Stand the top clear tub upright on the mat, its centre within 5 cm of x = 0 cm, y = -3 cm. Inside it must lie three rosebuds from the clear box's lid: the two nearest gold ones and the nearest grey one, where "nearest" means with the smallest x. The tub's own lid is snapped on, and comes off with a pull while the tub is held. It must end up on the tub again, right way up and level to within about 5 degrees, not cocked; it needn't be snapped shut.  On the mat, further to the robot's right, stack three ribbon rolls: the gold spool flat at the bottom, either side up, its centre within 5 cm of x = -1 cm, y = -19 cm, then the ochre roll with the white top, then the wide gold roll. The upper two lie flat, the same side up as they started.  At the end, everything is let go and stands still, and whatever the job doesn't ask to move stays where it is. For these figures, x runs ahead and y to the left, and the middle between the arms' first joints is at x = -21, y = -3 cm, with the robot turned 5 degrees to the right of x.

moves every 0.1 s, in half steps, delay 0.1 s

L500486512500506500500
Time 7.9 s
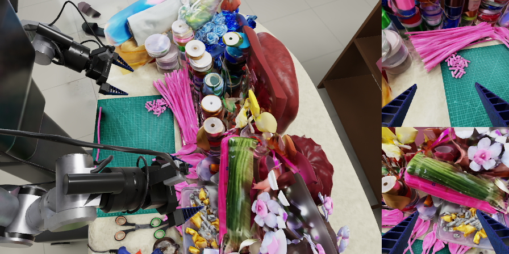C564 R501663288580557520524501403103e396659269 L441695390581558492491498400104e323630400

L502474524500512498500
L506456548500522496500
L509444564500528496500
L513450570504528494500
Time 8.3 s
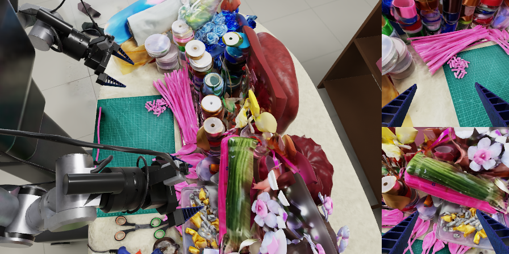C564 R501663288580557520524501403103e396659269 L442689396580557482480496402104e326622417

L511464566502526496500
L507476558502522498500
L511482558502524498500
L515488562500526498500
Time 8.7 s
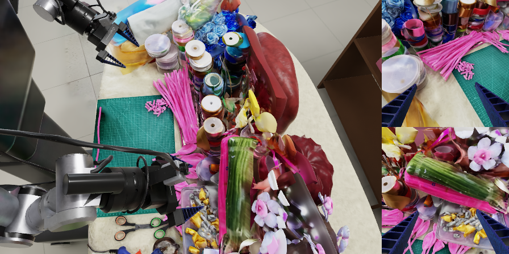C564 R501663288580557520524501403103e396659269 L445680409578553467462498407104e342598444

L513494556504522500500
L515502558504522500500
L521504562500526498500
L519506558502522498500
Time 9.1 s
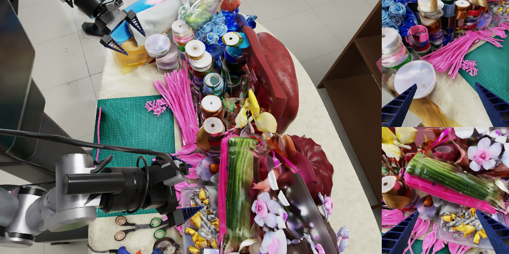C564 R501663288580557520524501403103e396659269 L449678420572552453446498416104e365582454

L519510552504516498500
L522510544502516498500
L524508538502514496500
L522506532502510496500
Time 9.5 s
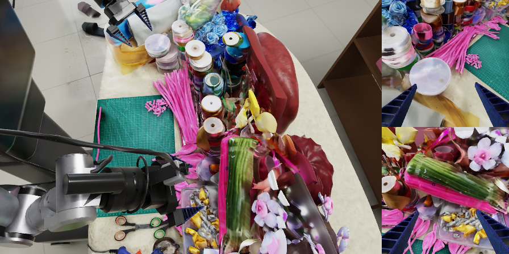C564 R501663288580557520524501403103e396659269 L452680429565551444435499424104e374585456

L516504524500508496500
L514504520500506498500
L510506516500504498500
L510504514500504498500
